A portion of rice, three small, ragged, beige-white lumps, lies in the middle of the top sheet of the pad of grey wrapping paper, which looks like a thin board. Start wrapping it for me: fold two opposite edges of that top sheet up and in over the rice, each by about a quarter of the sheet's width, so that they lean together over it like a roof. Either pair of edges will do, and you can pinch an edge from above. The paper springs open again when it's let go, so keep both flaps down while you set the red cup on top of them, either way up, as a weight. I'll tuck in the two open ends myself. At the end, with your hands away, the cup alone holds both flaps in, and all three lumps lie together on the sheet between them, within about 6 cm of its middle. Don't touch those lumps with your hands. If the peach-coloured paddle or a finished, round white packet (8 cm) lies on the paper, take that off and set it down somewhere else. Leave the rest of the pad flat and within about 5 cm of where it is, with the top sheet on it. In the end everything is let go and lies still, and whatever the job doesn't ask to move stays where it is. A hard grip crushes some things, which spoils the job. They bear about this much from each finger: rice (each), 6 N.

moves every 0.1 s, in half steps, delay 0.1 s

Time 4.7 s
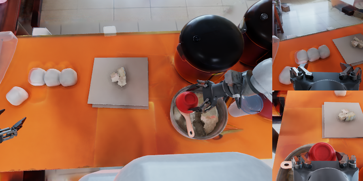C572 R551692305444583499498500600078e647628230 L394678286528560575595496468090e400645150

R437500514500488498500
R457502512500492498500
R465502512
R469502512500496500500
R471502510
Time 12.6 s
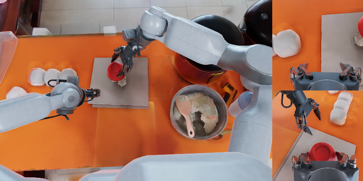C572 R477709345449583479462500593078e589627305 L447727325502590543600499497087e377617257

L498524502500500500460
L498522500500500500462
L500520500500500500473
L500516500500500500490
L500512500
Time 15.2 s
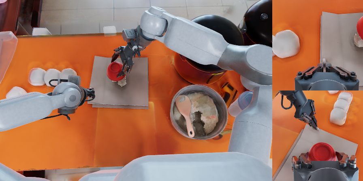C572 R477709345449583479462500593078e589627305 L448727326502591542600499497008e377617258

L512482501
R498500500500500498500 L512484501
L516482499
L516484501
R500498504502500498500 L516486501
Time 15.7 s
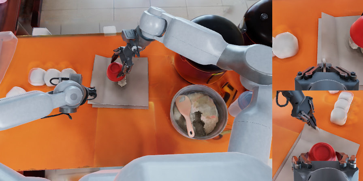C572 R477709344449583479462500593078e588627305 L451722325502591542600499497008e378615259

R500498504 L520484499500500502493
L518486501
L518488501501502510493
R498500502502500498500 L520490499503500520493
L526490499501502514493
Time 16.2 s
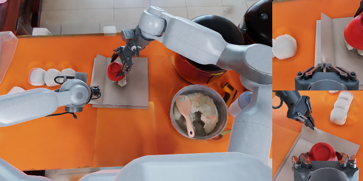C572 R477709345450584480462500593078e588626305 L454719325496590543600505498008e382613264

L524494497499502514493
L522494499501500520493
L524494501501502514493
L522498501501500514493
Re500488500 L522500501503498520493
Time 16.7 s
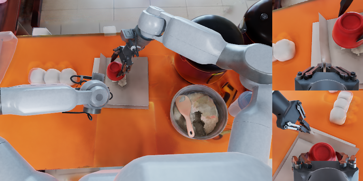C572 R477709345450584480462499593078e588626305 L461717325484589543598520496008e394610278

Re500486500 L524500501501502514493e567476550
L522502501501500514493e571470546
L518500505503498522493
L520504501501502516493
L520506503501500514493
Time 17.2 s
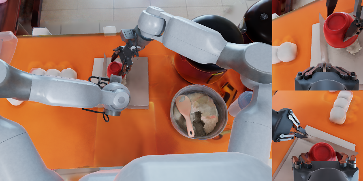C572 R477709345450585480462499593078e588624305 L467717324470584544593535497008e412606291

L522508501501498520493e594484539
L524508501501500514493e586478531
R500506500 L516506507503500516493
R500510500 L516512505503500520493
R502510500 L520512501501500516493
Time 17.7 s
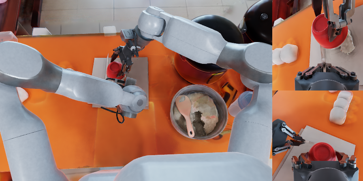C572 R477709345450584481462499592078e587624305 L472719324457578545587549497008e430605298

R502518500 L514514501501498516493
R502524500 L516516503501498520493
R502522500 L516516501501500514493
R504524500 L506508504502500506493
R504530502 L496502504
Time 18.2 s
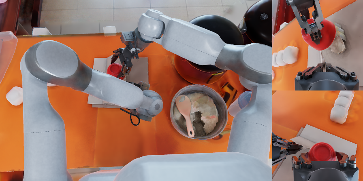C572 R476713345450584480462499592078e587626305 L477722324447572546580560497008e447609303

R506532500 L502506502500500500514
R508530500 L508510500500500500513
R506518500 L508504500500500496510
R506510502 L506498502500500492500
R504504502 L506492502501500490500
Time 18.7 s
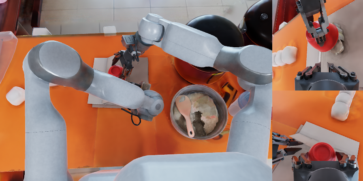C572 R477718345450584480462499592078e587628305 L477723324448572545580560497020e447610303

R504504502 L508488500501500490500e466506498
R504504502 L510486501e474508499
R504504502 L512488497
R502504502 L512488497
L512492497500500498500
